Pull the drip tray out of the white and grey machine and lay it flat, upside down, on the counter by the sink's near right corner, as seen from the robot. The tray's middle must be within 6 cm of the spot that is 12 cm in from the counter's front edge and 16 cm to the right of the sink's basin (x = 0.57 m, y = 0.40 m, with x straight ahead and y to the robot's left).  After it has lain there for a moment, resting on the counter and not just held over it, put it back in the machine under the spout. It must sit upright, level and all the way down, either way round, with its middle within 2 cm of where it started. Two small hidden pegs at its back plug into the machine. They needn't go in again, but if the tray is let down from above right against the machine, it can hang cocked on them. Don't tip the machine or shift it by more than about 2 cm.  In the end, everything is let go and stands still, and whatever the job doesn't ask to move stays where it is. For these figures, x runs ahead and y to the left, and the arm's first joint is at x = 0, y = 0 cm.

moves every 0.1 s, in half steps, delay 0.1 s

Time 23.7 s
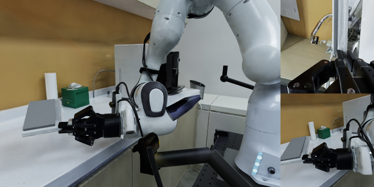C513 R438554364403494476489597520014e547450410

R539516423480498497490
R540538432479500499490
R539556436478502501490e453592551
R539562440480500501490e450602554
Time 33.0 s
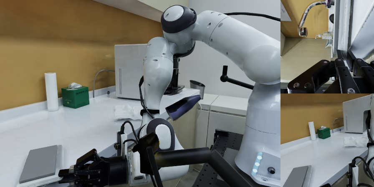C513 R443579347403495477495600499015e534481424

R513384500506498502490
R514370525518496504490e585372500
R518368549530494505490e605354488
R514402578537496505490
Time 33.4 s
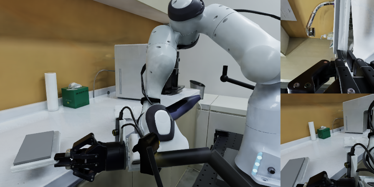C513 R442565347403494477493600502015e540472425

R511434598537498503490
R505460600537500505490
R504472570528498504490e546444481
R500478562526496505490
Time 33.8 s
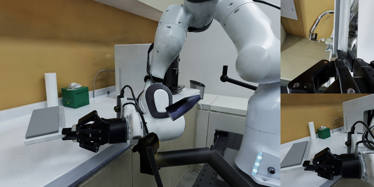C513 R442556362403497477492598520015e551457423

R498484568527496508490
R493486581529496509490
R491488571523498506490
R485488575525498507490
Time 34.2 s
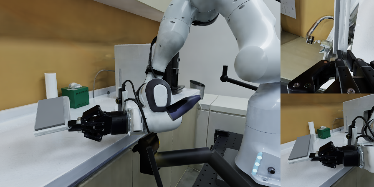C513 R442554372403498477491594533015e556453422

R482488577527496508490
R481490585529496509490
R482492570523496506490
R483494575523498506490
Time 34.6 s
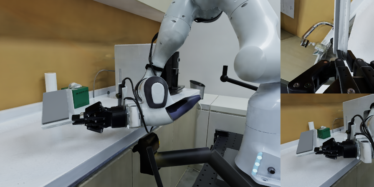C513 R440554384402499478489588546015e558451421

R484496577526498505490
R482498587528498506490
R484496573523496506490
R489496575523498506490
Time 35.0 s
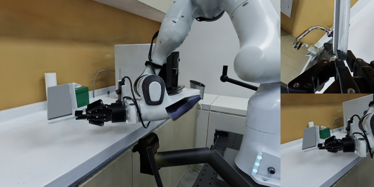C513 R439555396402500479488581557015e559450421

R494498579526498505490
R498500587530498505490
R499500572524498505490
R504498576526498505490
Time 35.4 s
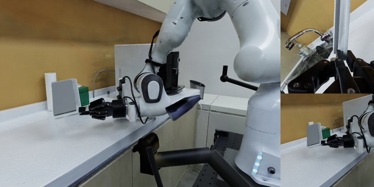C513 R438555409402501480487573567015e561451423

R510498576528498504490
R517500585532498506490
R515498569525498503490
R521498570526498503490
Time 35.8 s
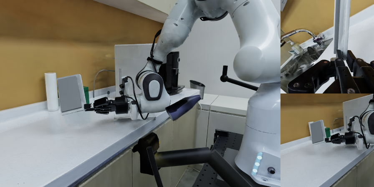C513 R440555421402502481486562578015e562451424

R527498570528498504490
R533498576533500504490
R528498562524500505490
R535496560524500505490
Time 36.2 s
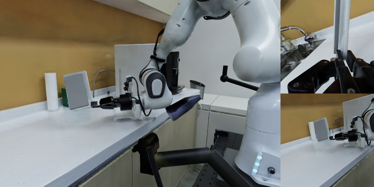C513 R444556432401504483487549586015e565450424

R542496560526498505490
R550494567530498505490
R541490556523498506490e515494501
R547488556523498506490
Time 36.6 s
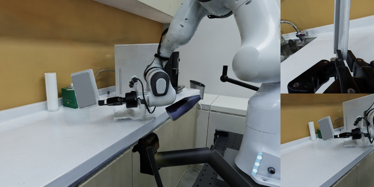C513 R449557442401506486489536593015e567449425

R553488552525498507490
R561488555528498506490
R552488545521498506490
R561488544521498506490
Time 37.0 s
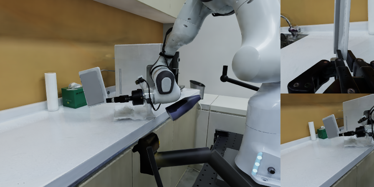C513 R457556452401508488490522597015e570448424

R566488541523498506490
R576488543525498507490
R567490533519498507490
R572490531519498505490
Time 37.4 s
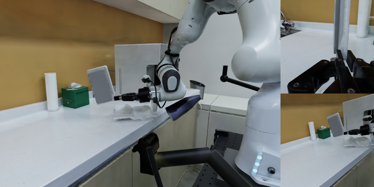C513 R465556461401509491492509599015e573447425

R575488528521498506490
R582488531524498505490
R571488522519498505490
R575488522518498504490
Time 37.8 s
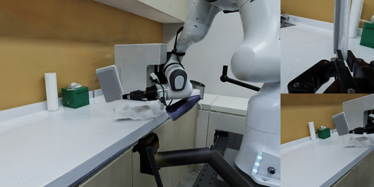C513 R475556469401510494493496600014e577446425

R577488522520498503490
R585488525522498504490
R572486518518498504490
R576486520518498504490
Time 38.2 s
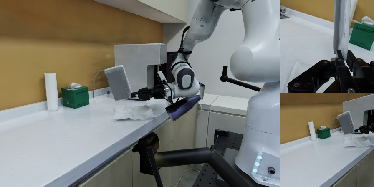C513 R485555476401511497495483598014e581445424

R577488522520498503490
R584488527523498502490
R570490519518498504490
R571490522518498503490
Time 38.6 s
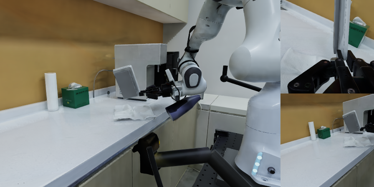C513 R496554482401513500496471596014e584444424

R572490525520498503490
R577490533523498502490
R564490528518496503490
R567490533518496503490
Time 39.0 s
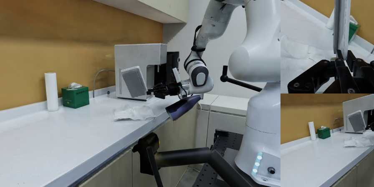C513 R507554488401514503497460592014e588443423

R568492536521496501490
R574492542525498501490
R560494533518496503490
R561494536521496501490
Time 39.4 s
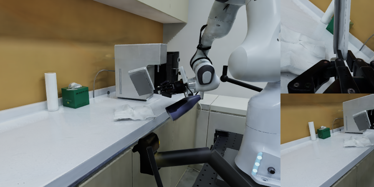C513 R517553495402516507498448586014e591443424

R564498541522496499490
R569500549526496499490
R558502539519496501490
R559504543519496501490
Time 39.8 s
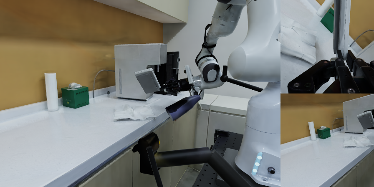C513 R525551502402518510497439579014e593443424

R559510548522496499490
R565512556526496499490
R554512545519494501490
R554514550520494499490
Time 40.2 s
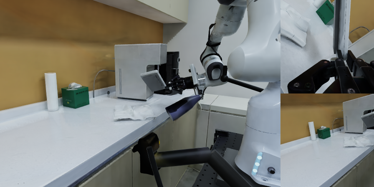C513 R535550511403520515496427569014e596444425

R553516554522494498490
R557516564525496495490
R544516548518494496490
R544520555519494494490
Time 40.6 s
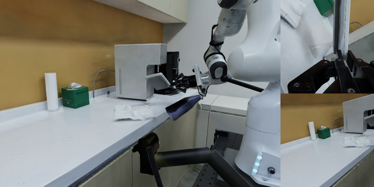C513 R543549520404521519494419558014e598446427

R542522560522494491490
R546524572527496491490
R549530580528496487490
R552534585527496484490e507552550
